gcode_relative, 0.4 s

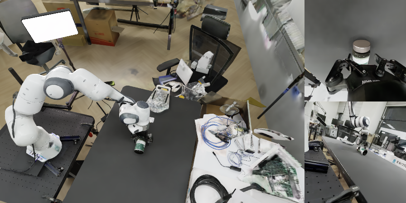R 578 177 38, 0 -29 -96, 100 3 -1, 83. Camera 770 -262 1188, -14 56 -81, 97 24 -1

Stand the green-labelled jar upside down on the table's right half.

G91 G1 X1.6 Y-10.8 Z4.6 A15.6 B0.6 C0.2 S83.5
